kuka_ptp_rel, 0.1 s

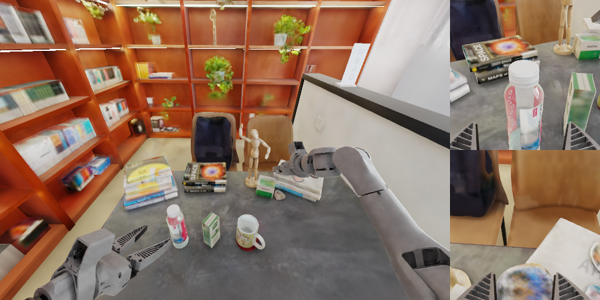R joints -57 -28 -5 -111 59 -70 -34, 516 -254 129, 73 5 -69, 6 -100 0, 57. L joints 154 24 -32 -154 -28 12 -16, 157 227 171, 78 -36 -50, -42 -91 0, 85. Base. Camera -113 25 649, 84 -1 -55, 0 -100 0

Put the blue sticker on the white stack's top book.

R: PTP_REL {A1 1.13, A2 -2.59, A3 -1.65, A4 1.85, A5 1.49, A6 2.27, A7 0.19}
R: GRIP(53.0)
L: GRIP(86.0)
